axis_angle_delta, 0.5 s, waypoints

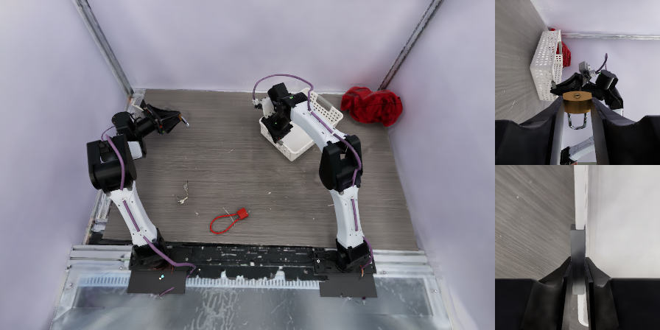R 444 -89 76, 25 22 -94, 66 -75 0, 13. L 485 287 157, 69 -72 -1, 2 1 100, 30. Camera -138 22 933, 48 0 -88, 1 -100 1

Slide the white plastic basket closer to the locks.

right position: -10.2 8.9 0.2; gripper: 0.0
left position: 0.0 0.0 0.0; rotation: -0.17 0.92 -0.35 0.1; gripper: 0.0
